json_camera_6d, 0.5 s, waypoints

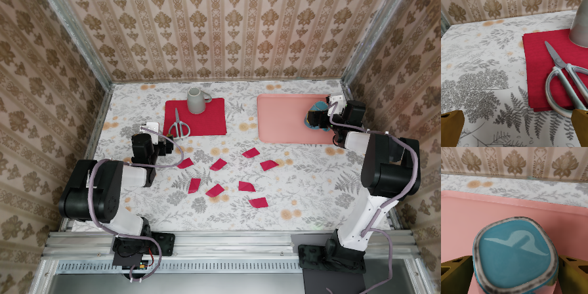R 403 -143 956, -18 -51 84, 98 -17 10, 70. L -258 -41 931, -8 -56 82, 99 1 10, 93. Camera 851, -2 -50 -87
{"right": {"position": [0.403, -0.143, 0.956], "rotation": [-0.088, -0.846, -0.526, 0.981, -0.167, 0.104], "gripper": 0.070}, "left": {"position": [-0.258, -0.041, 0.931], "rotation": [0.064, -0.828, -0.557, 0.995, 0.009, 0.101], "gripper": 0.093}}

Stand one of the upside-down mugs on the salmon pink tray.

{"right": {"position": [0.411, -0.147, 0.954], "rotation": [-0.098, -0.813, -0.574, 0.983, -0.168, 0.070], "gripper": 0.060}, "left": {"position": [-0.258, -0.042, 0.931], "rotation": [0.064, -0.828, -0.558, 0.995, 0.009, 0.101], "gripper": 0.093}}
